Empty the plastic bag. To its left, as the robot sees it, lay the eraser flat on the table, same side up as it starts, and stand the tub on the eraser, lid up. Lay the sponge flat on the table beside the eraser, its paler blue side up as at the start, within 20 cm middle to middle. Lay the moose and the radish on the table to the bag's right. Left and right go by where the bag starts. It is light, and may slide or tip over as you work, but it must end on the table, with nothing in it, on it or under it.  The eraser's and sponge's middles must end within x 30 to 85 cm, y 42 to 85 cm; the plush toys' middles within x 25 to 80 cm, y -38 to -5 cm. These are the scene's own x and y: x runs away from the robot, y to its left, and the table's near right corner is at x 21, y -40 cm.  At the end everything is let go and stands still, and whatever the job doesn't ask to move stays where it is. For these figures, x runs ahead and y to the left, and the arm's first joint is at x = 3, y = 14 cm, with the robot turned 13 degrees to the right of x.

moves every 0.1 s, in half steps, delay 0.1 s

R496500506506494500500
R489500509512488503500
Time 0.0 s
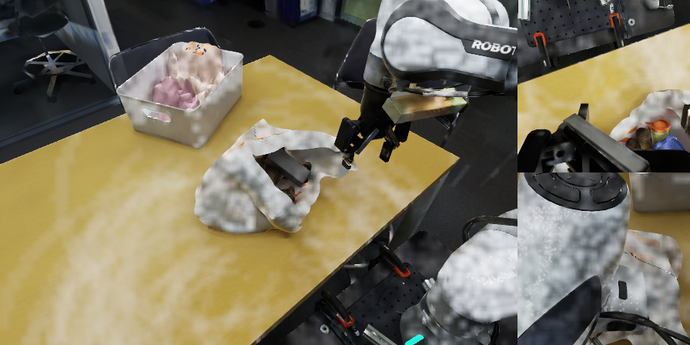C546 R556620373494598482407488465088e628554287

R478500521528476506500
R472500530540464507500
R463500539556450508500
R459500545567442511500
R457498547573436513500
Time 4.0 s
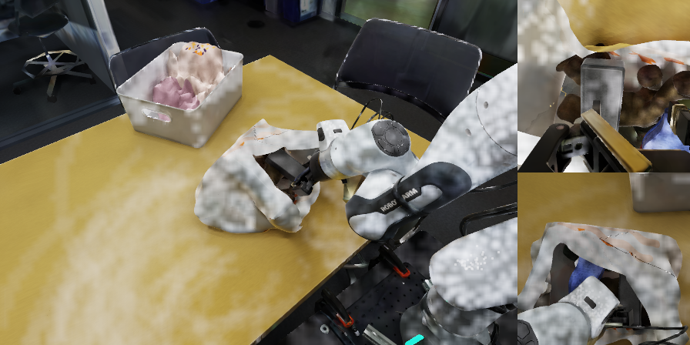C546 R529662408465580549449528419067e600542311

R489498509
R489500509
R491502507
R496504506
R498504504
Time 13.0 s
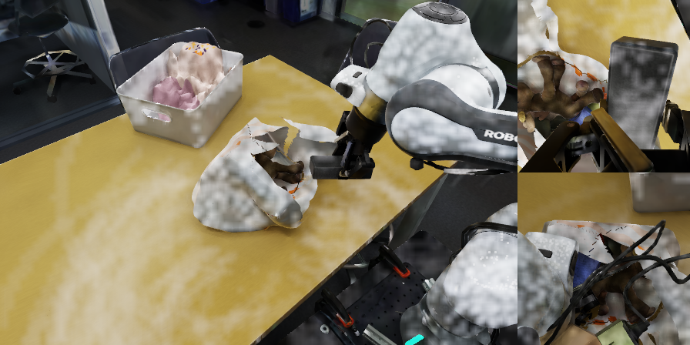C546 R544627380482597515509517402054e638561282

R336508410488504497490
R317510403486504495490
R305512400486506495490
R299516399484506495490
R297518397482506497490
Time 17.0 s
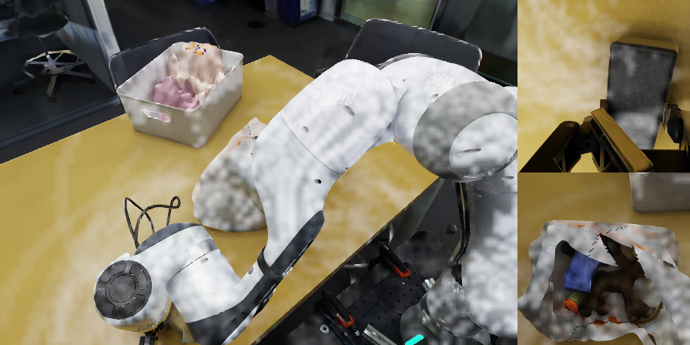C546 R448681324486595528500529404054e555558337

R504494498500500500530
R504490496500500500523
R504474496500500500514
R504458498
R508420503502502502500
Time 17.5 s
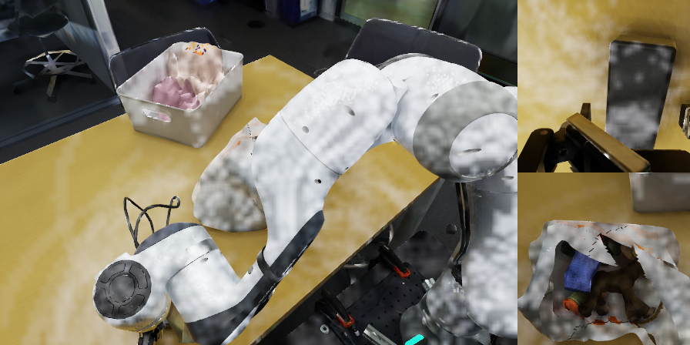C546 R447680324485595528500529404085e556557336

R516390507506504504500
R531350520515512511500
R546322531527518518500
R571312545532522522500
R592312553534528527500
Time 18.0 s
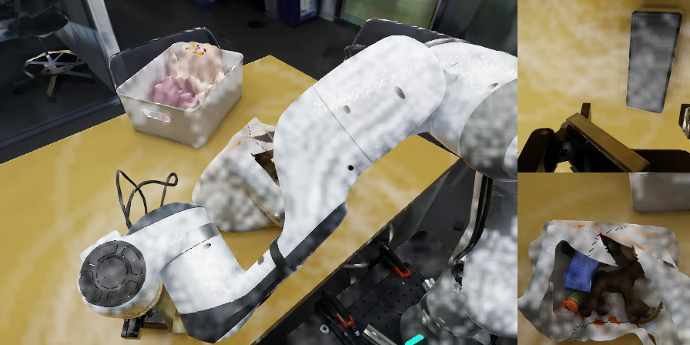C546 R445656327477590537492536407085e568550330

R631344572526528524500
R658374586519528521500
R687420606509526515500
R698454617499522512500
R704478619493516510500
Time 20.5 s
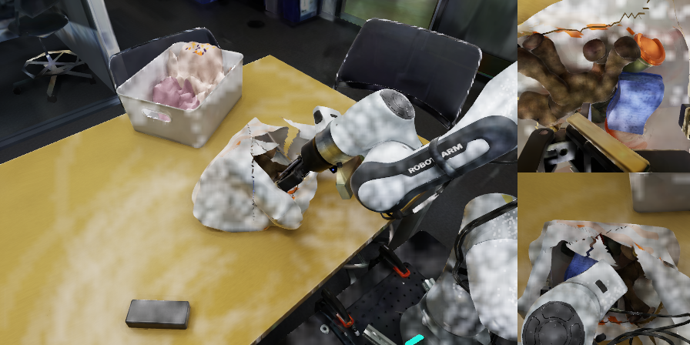C546 R514655398446580525450494413085e627545330

R441532506509504511500
R465520510506504506500
R481512511504504502500
R493504512
R497500510
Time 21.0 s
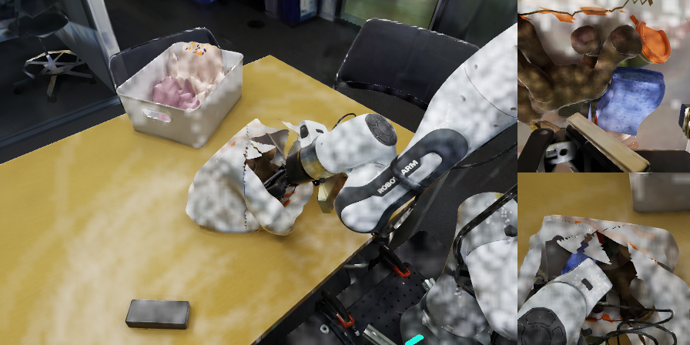C546 R506660398441576529451496413085e609542336

R499498508
R500500506
hold
hold
hold
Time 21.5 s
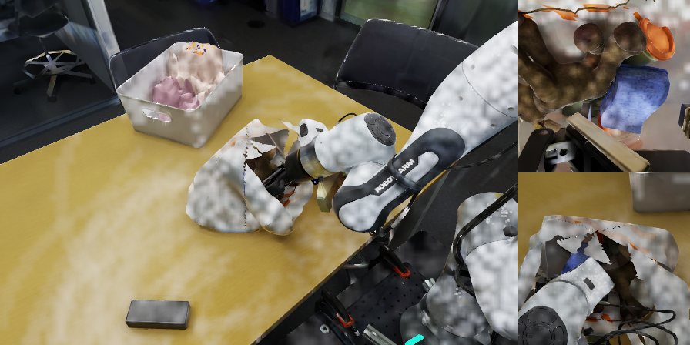C546 R506660399441575530450495414085e609542336

hold
hold
hold
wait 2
R489502507500504502500
R475506512500506502500
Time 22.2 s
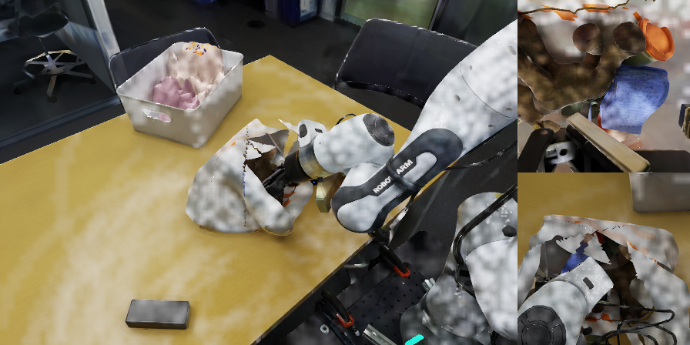C546 R505660399442575530449495414085e607542336

R452510521500512504500
R430516525500516504500
R418524526498520504500
R416530528498520504500
R428534527498516504500
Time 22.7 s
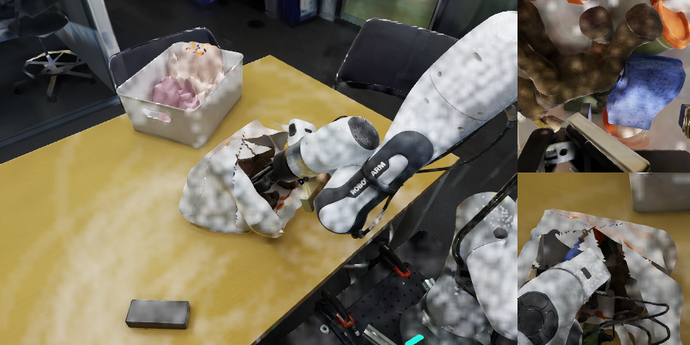C546 R496661403442574536442494418085e595543337

R444534528500514504500
R458534527500512504500
R466534524498512502500
R470532520498510502500
R473528516498508502500
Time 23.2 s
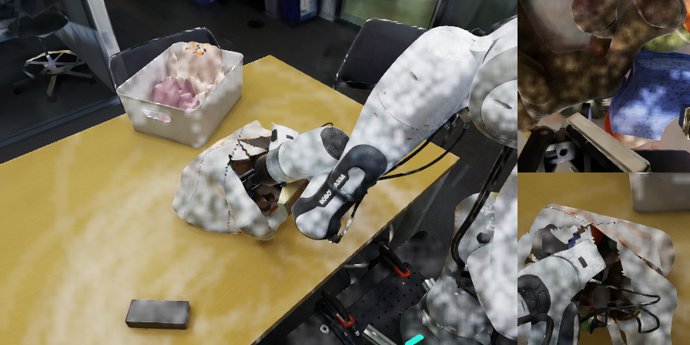C546 R488667407444573539437494422085e580546338

R479518513498506504500
R487512507
R496510506
R500508502
R500508500
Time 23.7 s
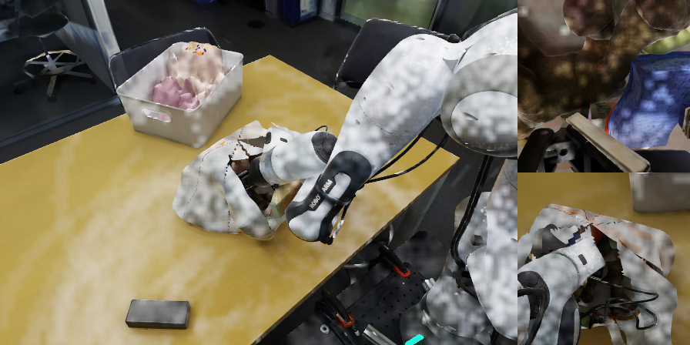C546 R486669409444572541436493423085e574548339

R502508500
R502508500
R502506500
R502506500
R502506500
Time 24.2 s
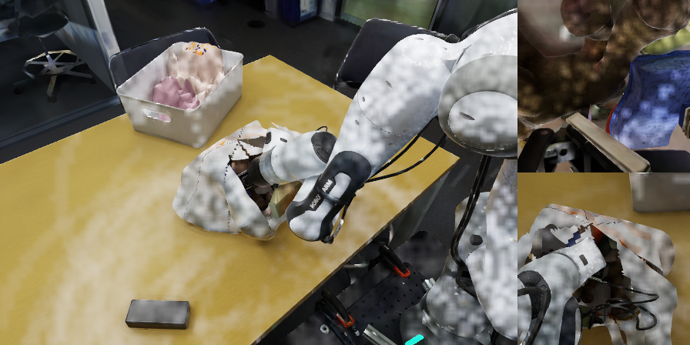C546 R485669409444572540436492424085e574548339

R502506500
R502504500
R502504500
R502504500
R502504500
R502504500
R502504500
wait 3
R508492495504498496500
R515482489508494495500
R516478479515490491500
R516472467521486489500
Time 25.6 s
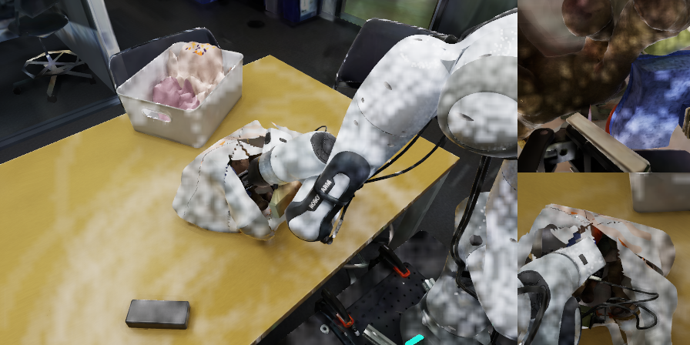C546 R486669409444572541437496423085e574548338

R513470459523482490500
R507468452525480492500
R507464458523482494500
R508464467520484495500
R510464477514488499500
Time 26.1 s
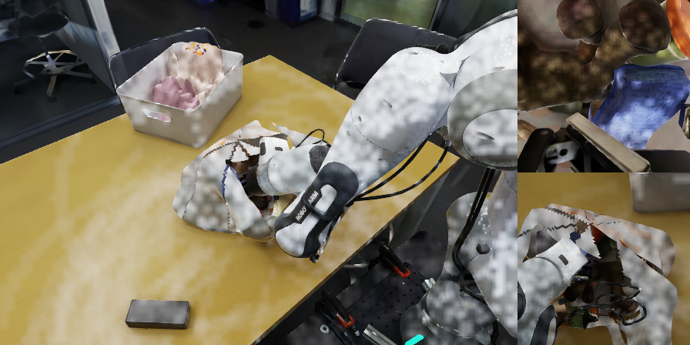C546 R485669403446571545445511417085e572548334

R511466487510492501500
R513466493506496502500
R512466495
R510466495
R509468493
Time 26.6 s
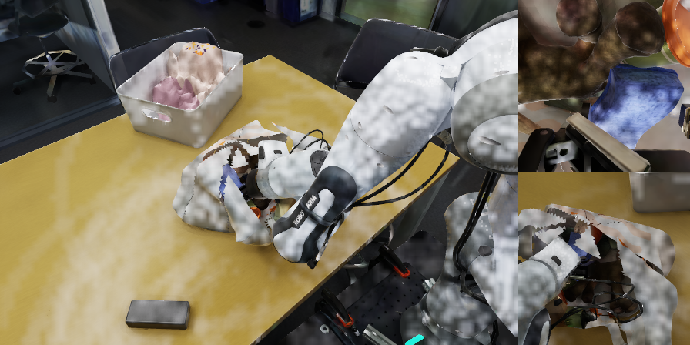C546 R485669402446570546447514416085e572548333

R507470490
R505476492
R502482494
R502490498
hold
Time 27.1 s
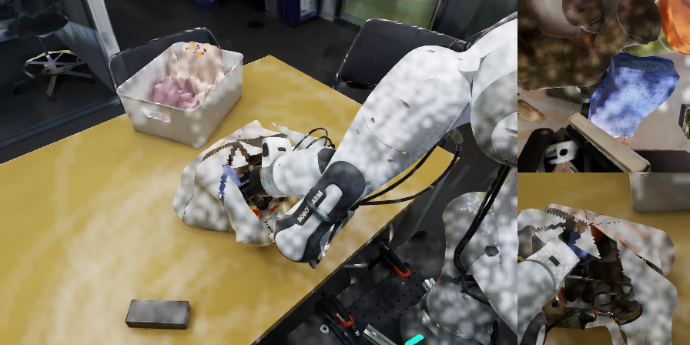C546 R486665401444569546448514416085e576546333

R498504502
R498506502
R496506504
R496506504
R496506504
R496506504
R496506504
R496506504
R496504504
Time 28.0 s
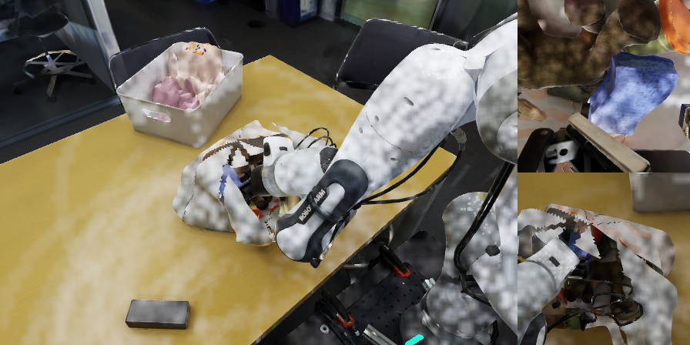C546 R487665401444569546448514416085e577546333

R494500504
R494498502
R496498502
hold
hold
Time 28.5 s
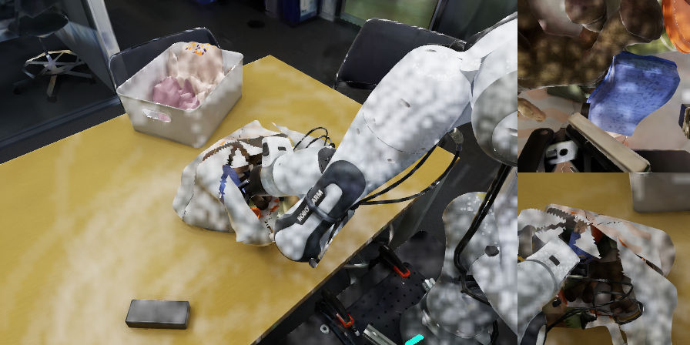C546 R486665401444569546448514416085e576546333

hold
hold
R498510502500504498500
R496518506500506494500
R493526510503508492500
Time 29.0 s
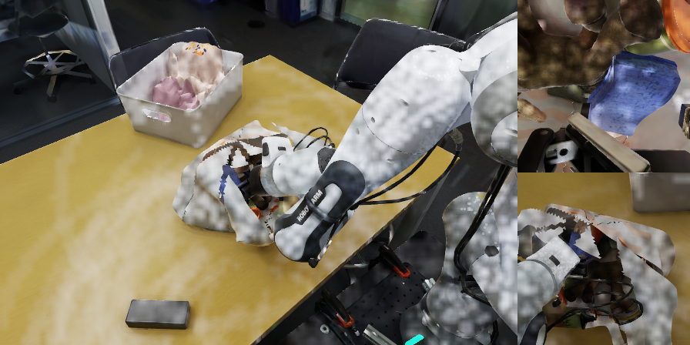C546 R486665401445569547447514416085e575546333

R489532509503510490500
R489532509505508488500
R489530509505508488500
R491520509505504492500
R495510508504502494500
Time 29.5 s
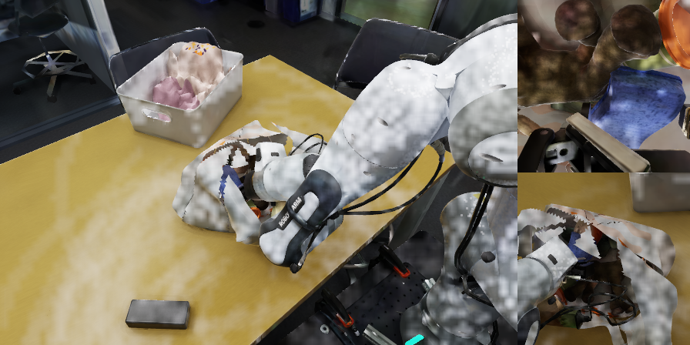C546 R485671402451571550442516420085e569549330

R499504508
R502498504
R502496502
R502496500
hold
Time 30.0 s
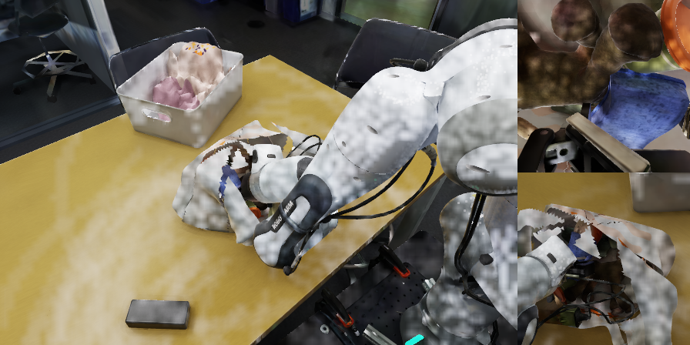C546 R485671403452571551442518421085e566550329

hold
hold
hold
hold
hold
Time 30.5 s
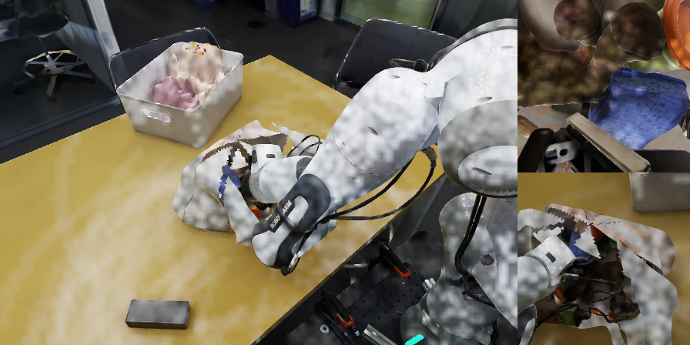C546 R485671403453571552442519421085e566550328

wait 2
R500504500498498498500
R498510500498498496500
R498508500
R498504502
hold
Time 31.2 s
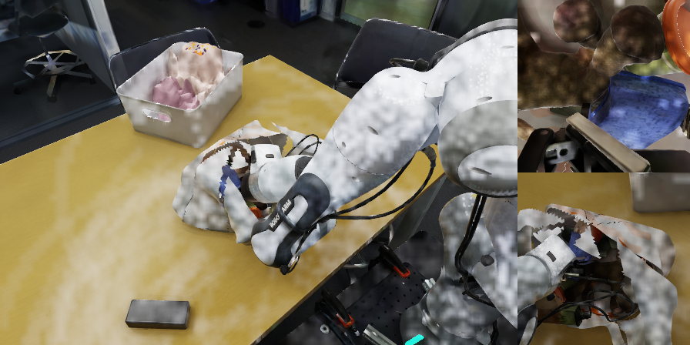C546 R485672403453573551443519420085e566550328

hold
hold
hold
R498502502500500500460
R498500502500500500460
R498500502500500500460
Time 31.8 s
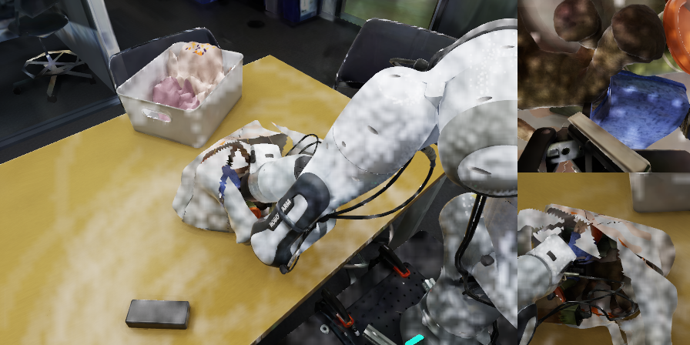C546 R485672403453573550443519420077e566550328

R498500502500500500460
R500502502500500500460
R500502502500500500460
R504486496500500500460
R509470493
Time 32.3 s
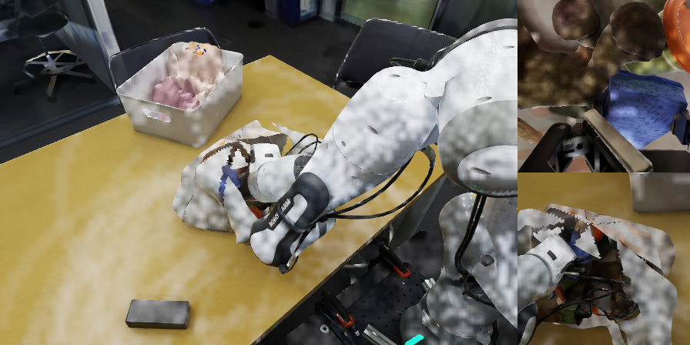C546 R484672403453573550443519420065e567550329

R519454483496496504490
R526440470489492507490
R547438457477480516490
R568442447464468525490
R584440416450474532490e770466600
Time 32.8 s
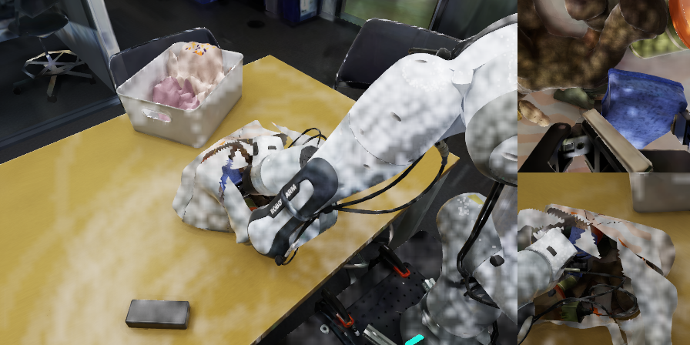C546 R486665403451572548446518418065e576547330

R596438387437484536490e805484586
R591426346432506531490e789488493
R569404317432522523490
R577384329444520494490e726526282
R605380351453516462490e692548235
